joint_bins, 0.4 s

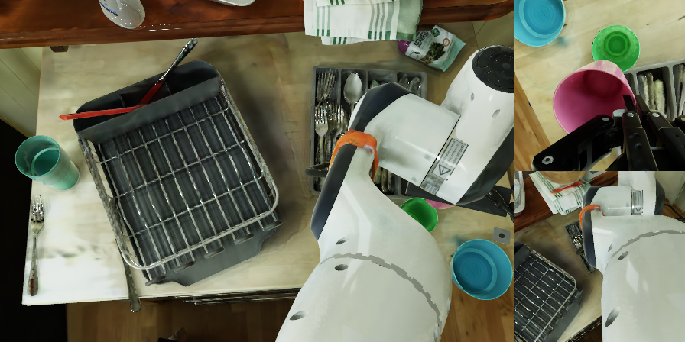R joints -31 1 4 -119 -8 122 -17, 483 -284 220, -4 -12 -99, 11 99 -13, 4. Camera 188 -22 1022, 30 5 -95, 17 -99 0

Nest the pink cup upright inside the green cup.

128 125 128 116 128 136 128 0
